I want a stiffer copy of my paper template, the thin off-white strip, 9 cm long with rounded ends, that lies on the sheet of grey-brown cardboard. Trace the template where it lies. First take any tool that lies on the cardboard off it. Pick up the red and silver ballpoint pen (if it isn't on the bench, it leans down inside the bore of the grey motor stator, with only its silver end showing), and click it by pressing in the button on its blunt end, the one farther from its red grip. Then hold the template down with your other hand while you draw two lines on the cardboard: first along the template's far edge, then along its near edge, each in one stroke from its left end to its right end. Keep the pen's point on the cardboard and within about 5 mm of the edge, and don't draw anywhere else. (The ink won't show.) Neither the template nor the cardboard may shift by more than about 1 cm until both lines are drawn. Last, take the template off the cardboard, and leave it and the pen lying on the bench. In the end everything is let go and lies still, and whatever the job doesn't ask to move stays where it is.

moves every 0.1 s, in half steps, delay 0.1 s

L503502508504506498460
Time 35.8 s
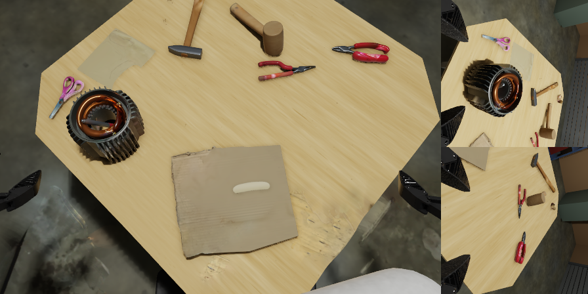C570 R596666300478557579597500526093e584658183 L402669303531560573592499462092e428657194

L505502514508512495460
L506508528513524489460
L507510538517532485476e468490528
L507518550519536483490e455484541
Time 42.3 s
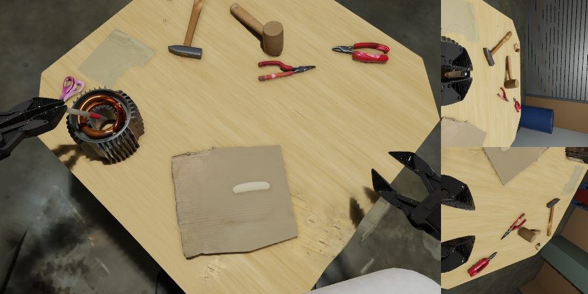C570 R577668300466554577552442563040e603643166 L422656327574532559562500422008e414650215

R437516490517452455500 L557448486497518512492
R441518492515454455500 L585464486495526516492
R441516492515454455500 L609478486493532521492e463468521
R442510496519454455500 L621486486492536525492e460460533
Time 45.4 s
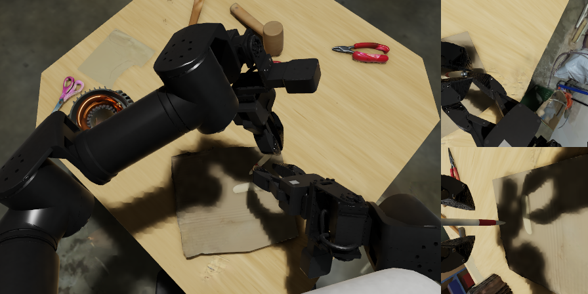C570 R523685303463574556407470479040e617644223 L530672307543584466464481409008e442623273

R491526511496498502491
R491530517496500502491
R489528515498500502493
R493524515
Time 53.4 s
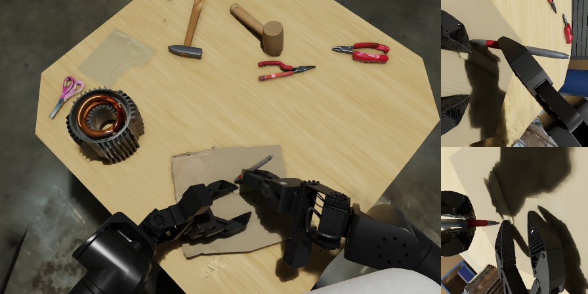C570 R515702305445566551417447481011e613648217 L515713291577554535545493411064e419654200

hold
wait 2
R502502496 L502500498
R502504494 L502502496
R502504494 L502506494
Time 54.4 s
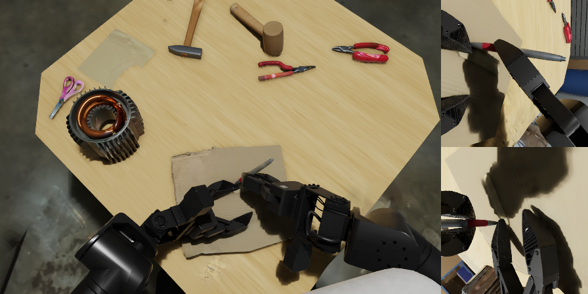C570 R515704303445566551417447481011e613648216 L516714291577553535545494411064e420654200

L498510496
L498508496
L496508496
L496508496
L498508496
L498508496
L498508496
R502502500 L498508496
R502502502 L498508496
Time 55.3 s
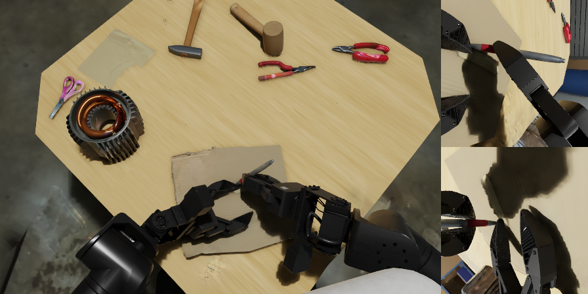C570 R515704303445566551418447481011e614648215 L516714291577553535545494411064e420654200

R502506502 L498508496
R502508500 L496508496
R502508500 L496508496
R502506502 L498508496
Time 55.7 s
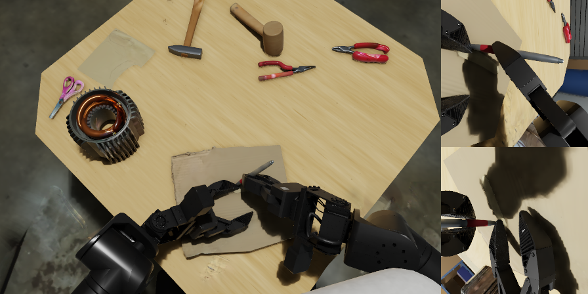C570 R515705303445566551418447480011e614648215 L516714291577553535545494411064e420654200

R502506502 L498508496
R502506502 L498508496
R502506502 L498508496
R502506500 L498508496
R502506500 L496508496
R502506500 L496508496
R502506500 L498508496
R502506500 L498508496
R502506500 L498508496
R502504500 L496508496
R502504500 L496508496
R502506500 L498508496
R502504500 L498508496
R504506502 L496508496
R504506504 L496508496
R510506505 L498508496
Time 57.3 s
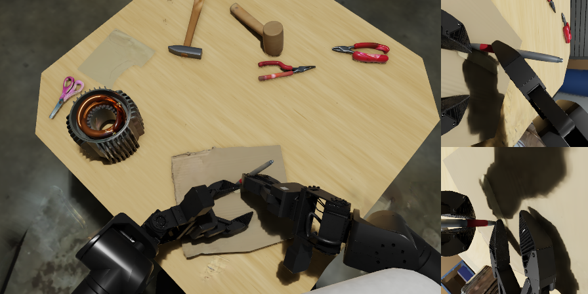C570 R515705303445566551418446480011e614648215 L516714291577553535545494411064e420654200

R515506507 L498508496
R523504508 L496508496
R529504512 L496508496
R533504512 L498508496
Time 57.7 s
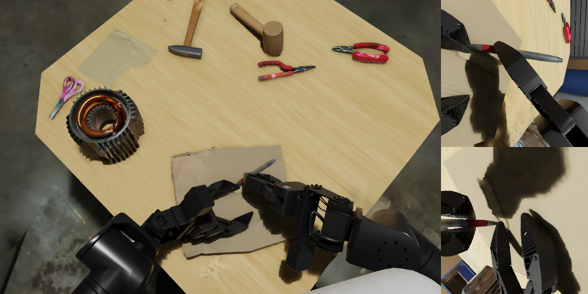C570 R517705304444566551418446480011e615647215 L516714291577553535545494411064e420654200

R537504511 L498508496
R537506509 L496508496
R532504506 L496508496
R532504504 L498508496
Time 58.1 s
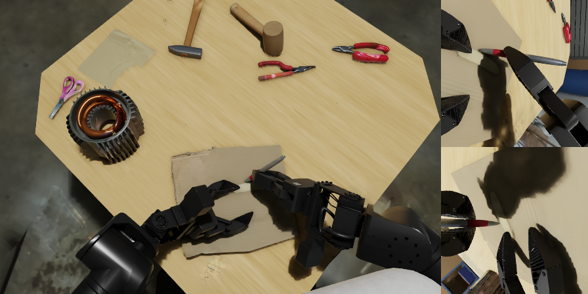C570 R522705306444566551418446480011e618644215 L516714291577553535545494411064e420654200

R532504504 L498508496
R532506502 L496508496
R532506502 L496508496
R534506502 L498508496
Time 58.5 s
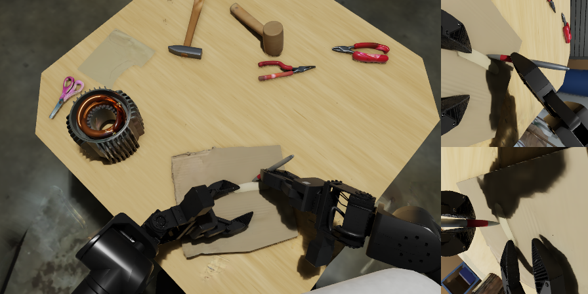C570 R527705306444565551418446480011e621642214 L516714291577553535545494411064e420654200

R534506502 L498508496
R532506500 L496508496
R530506500 L496508496
R530506498 L498508496
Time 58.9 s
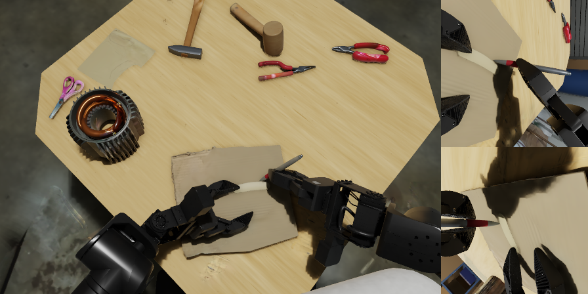C570 R532705306444565551418446480011e623640213 L516714291577553535545494411064e420654200

R528506496 L498508496
R524506494 L496508496
R522506494 L496508496
R516506497 L498508496
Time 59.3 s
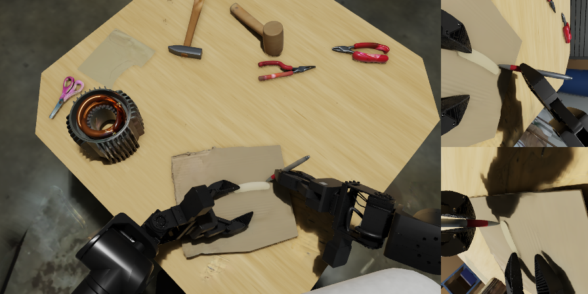C570 R535705306444565551418446480011e625638212 L516714291577553535545494411064e420654200

R510506497 L498508496
R508506497 L496508496
R508506497 L496508496
R508506497 L498508496
R508506497 L498508496
R506506500 L496508496
R506506500 L496508496
R506500500 L498508496
R506496502 L498508496
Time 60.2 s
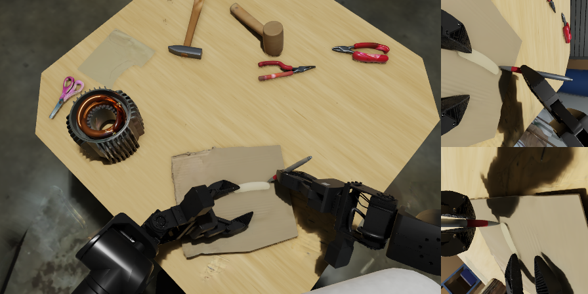C570 R536705305445566551418446481011e626637212 L516714291577553535545494411064e420654200

R506486506 L496508496
R505476512 L496508496
R485468509 L498508496
R466462502 L498508496
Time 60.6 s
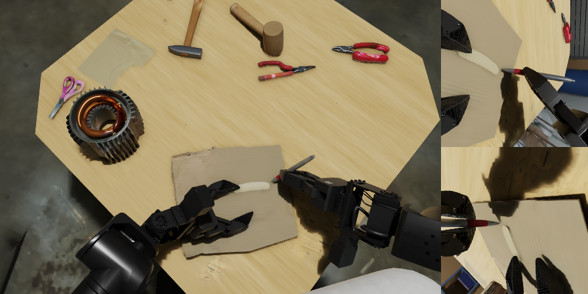C570 R538703306447568551416448482011e626637212 L516714291577553535545494411064e420654200

R436470480 L496508496
R420478467 L496508496
R413492460 L498508496
R417500462 L498508496
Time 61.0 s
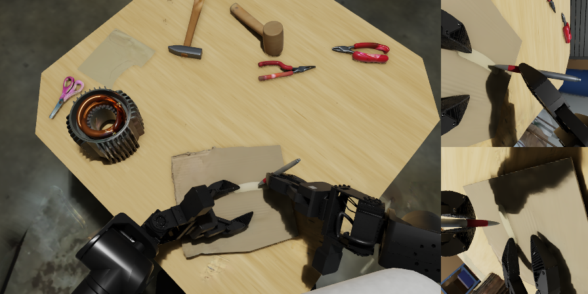C570 R525701301447567551416448481011e621642212 L516714291577553535545494411064e420654200

R434506474 L496508496
R447508488 L496508496
R474510502 L498508496
R486506503 L498508496
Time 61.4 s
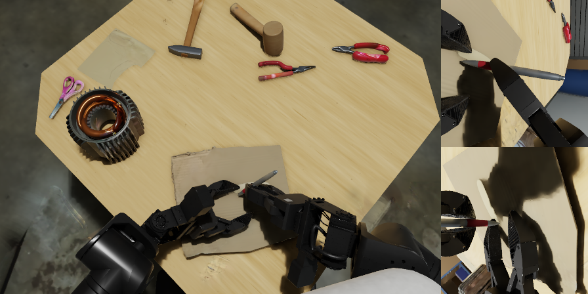C570 R516704296446567551417448481011e616647211 L516714291577553535545494411064e420654200

R496502506 L496508496
R498502504 L496508496
L498508496
R500502502 L498508496
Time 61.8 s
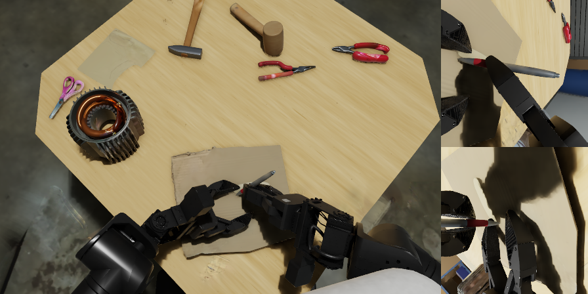C570 R516705297445566551417447481011e615647211 L516714291577553535545494411064e420654200

L496508496
L496508496
L498508496
L498508496
L496508496
L496508496
L498508496
L498508496
R504502502 L496508496
R506504504 L496508496
R510504503 L498508496
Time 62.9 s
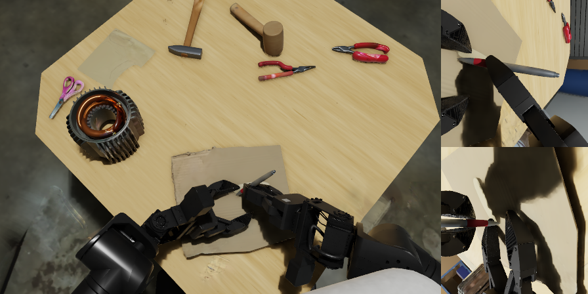C570 R516705297445566551418447480011e616647210 L516714291577553535545494411064e420654200

R516502503 L498508496
R522502504 L496508496
R526502506 L496508496
R528502506 L498506496
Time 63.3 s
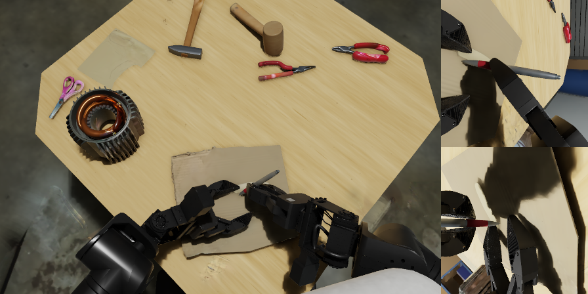C570 R519705298445566551418446481011e618645210 L516714291577553535545494411064e420654200

R531502508 L498506496
R531502508 L496506496
R529502508 L496508496
R528502506 L498508496
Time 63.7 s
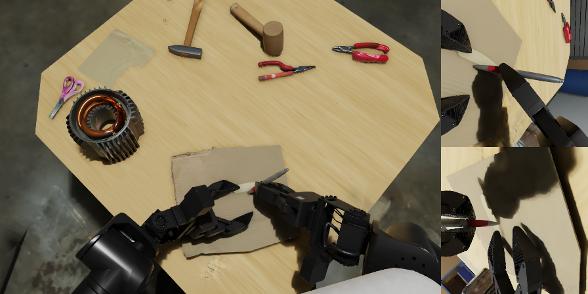C570 R524705299445566551418446480011e621643210 L516714291577553535545494411064e420654200

R530502506 L498506496
R530502506 L496506496
R528504506 L496508496
R528504506 L498508496
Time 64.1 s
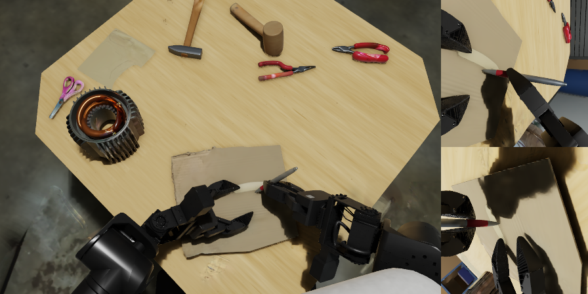C570 R529705299445566551418446480011e624640209 L516714291577553535545494411064e420654200

R530502504 L498506496
R530504504 L496506496
R528504504 L496508496
R526504504 L498508496
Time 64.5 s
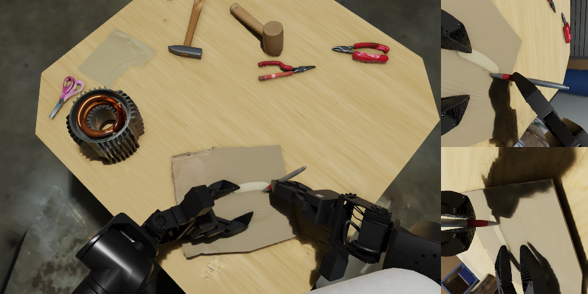C570 R533705299445566551418446480011e626637208 L516714291577553535545494411064e420654200

R524504504 L498506496
R520504505 L496508496
R519504507 L496508496
R514504505 L498506496
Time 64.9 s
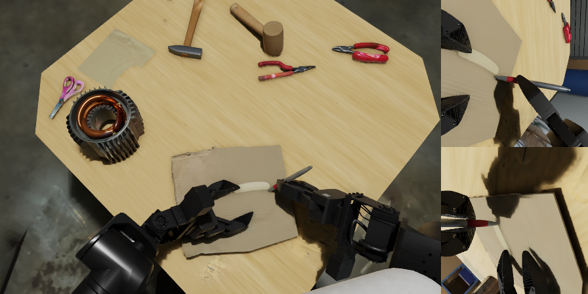C570 R536705300444566551418446480011e627636208 L516714291577553535545494411064e420654200

R510504503 L498506496
R508504503 L496508496
R508504503 L496508496
R508504503 L498506496
R508504503 L498508496
R508504503 L496508496
R508504503 L496508496
R508500503 L496508496
R506498504 L496508496
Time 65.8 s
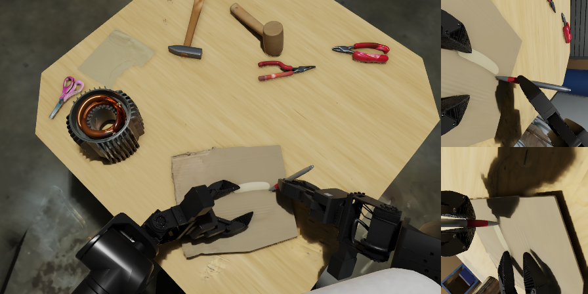C570 R537705300445566551418446481011e628635208 L516714291577553535545494411064e420654200

R504490506 L496508496
R502484506 L498508496
R506472506 L496506496
R506462506 L496506496
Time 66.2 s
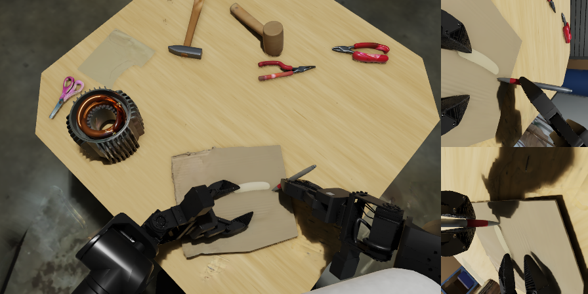C570 R538703300446567551417447482011e629634208 L516714291577553535545494411064e420654200

R516466501492504505490 L498502496
R524474494484508507490 L498500496
R532482500473516510490 L498494498498502502500
R532492498461520513490 L498488500498504502500
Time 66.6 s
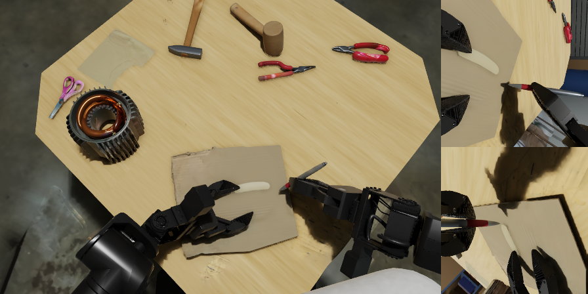C570 R543700298446572544419442495011e632630209 L516714290577554534544493411064e420654202

R533496510455524515490 L503484512499514508475
R531502516449528516490 L508482524501522514475
R525502516445530518490 L512482535503530520482
R523504514445530518490 L515486539504536522494
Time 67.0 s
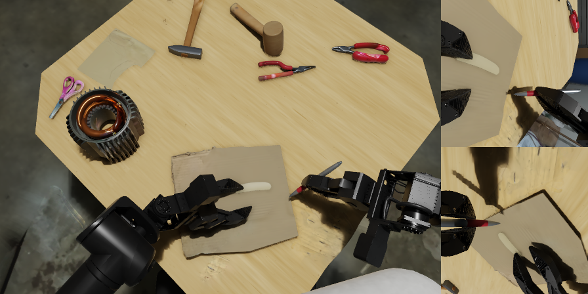C570 R551702297445580524428440535011e630631215 L517713293575562521531495405041e419653212

R523506514445530518490 L513492541505530520500
R523506514445530518490 L510498533503524518500
R523508514445532518490 L509504517501516510500
R523508514445532518490 L509502513502510504500
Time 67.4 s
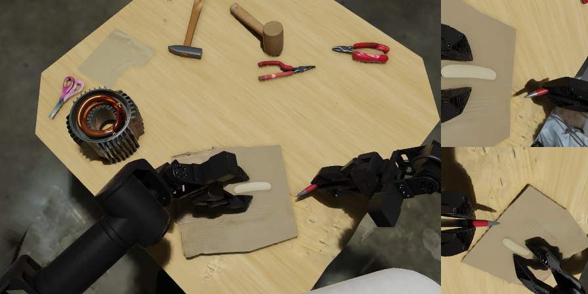C570 R557704297438579502447457573011e626634222 L518713299570571510514499401040e421652227

R521508513445530518490 L504504504
R521508513445530518490 L504500504
R517514513451528515490 L504498502
R515520513459524513490 L504496502
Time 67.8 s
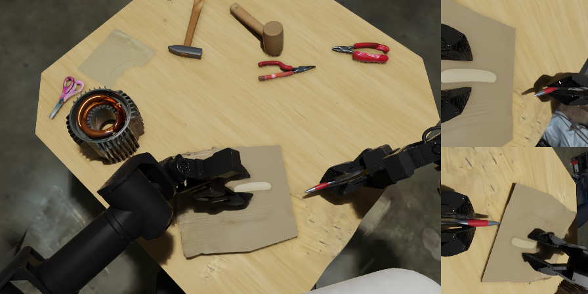C570 R562708297428568485468487594011e620638229 L518714299569572508512499401040e421652229

R507526512475516510490 L504494502
R501530512484510507490 L504494502
R497526510492504505490 L504494502
R493520513 L504494502
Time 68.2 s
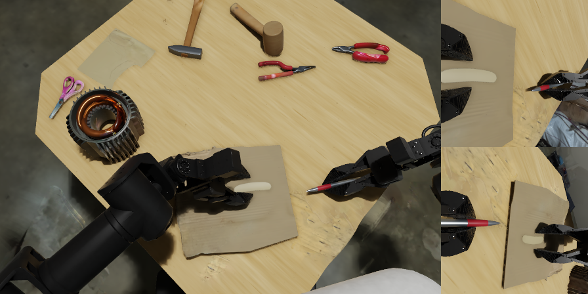C570 R564715297424562481476500597011e614641234 L519714299569572508512499401040e422652229

R493510511 L502496500
R493504509
R494502506e504496504
R494502504e506496502
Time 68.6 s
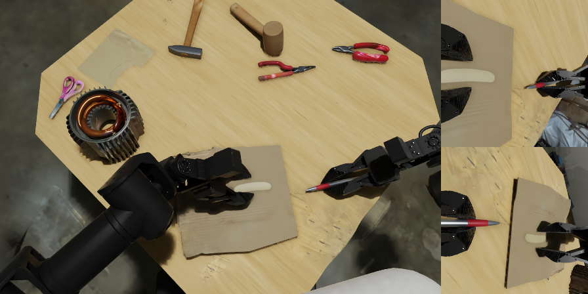C570 R564716299423562481476499597011e612641236 L519714299570571508512500401040e422652229

hold
hold
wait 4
R498502502500502500522 L502500500
R498502502500502500522
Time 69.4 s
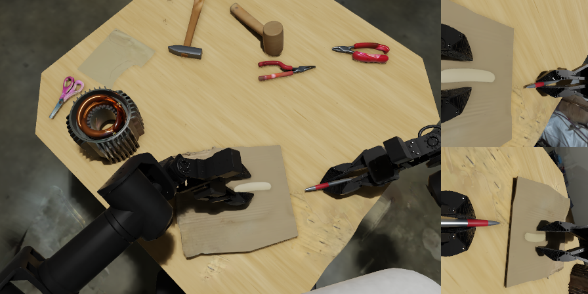C570 R564716299423562481476499597013e613641236 L519714299570571508512500401040e422652229

R498502502500502498518 L504500498
R498502502500500498508 L506502498
L506504496
L504508496
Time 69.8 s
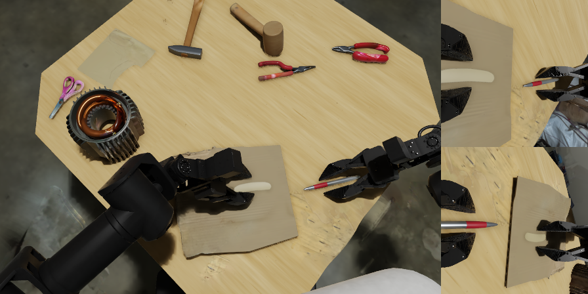C570 R564716298424562481476500597031e613640236 L520714299570571508512500401040e422652229

R498496502 L502508498500500500475
R498488502 L502506498500500500475
R500466502 L502504498500500500482
R498446506 L500504498498500500494
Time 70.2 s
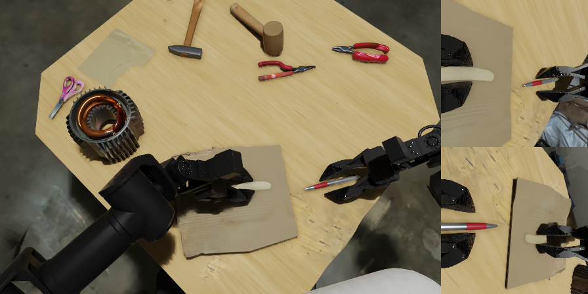C570 R564714298424563481476501597032e615639234 L520714299570571509512500401021e422652229

R507428510 L500504498498500500495
R513418509 L500504498500500500495
R515428511e537464491 L500504498500500500495
R511444507e530468496 L500504498498500500505
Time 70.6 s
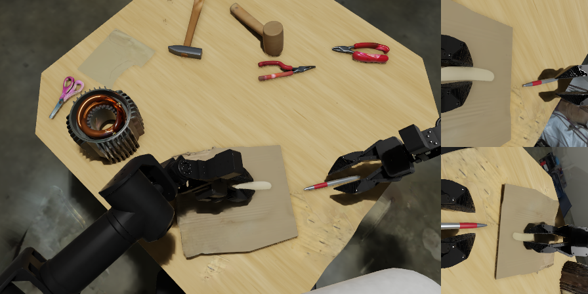C570 R567700299424562481477501597032e622635231 L520714299570571509512500401021e422652229

R504470506
R498486506
R496494504
R496492506
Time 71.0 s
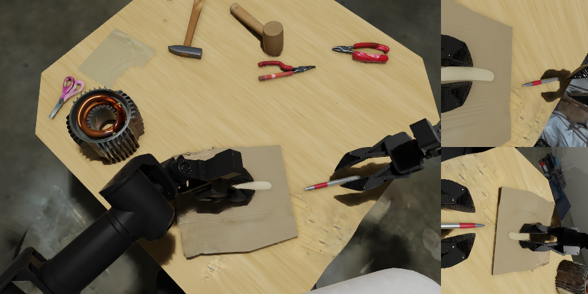C570 R568697299424563481476500597032e624632231 L520714299570571508512500401021e422652229

R496492506
R496494504
R496498502
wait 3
L498496498
L498490498
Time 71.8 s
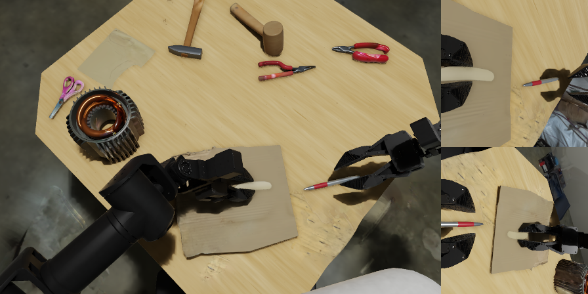C570 R567696299424562482476500597032e624632231 L520714299570571508512500401021e422652229

L499480508
L499470518
L495468544
L494472561
